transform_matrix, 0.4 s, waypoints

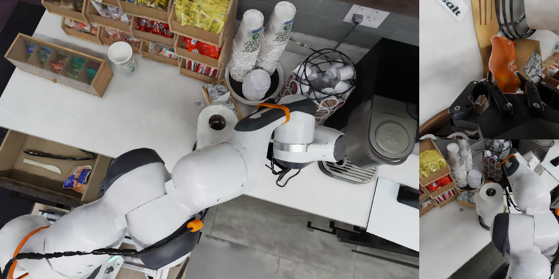R 539 -426 255, 30 54 -78, 17 78 60, 56. Camera 199 -334 1177, 27 6 -96, 23 -97 0
matrix: -0.937 0.172 0.303 0.539 0.318 0.778 0.541 -0.426 -0.142 0.604 -0.785 0.255; gripper: 0.056

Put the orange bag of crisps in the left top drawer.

matrix: -0.939 0.171 0.297 0.537 0.313 0.781 0.540 -0.431 -0.139 0.601 -0.787 0.268; gripper: 0.055
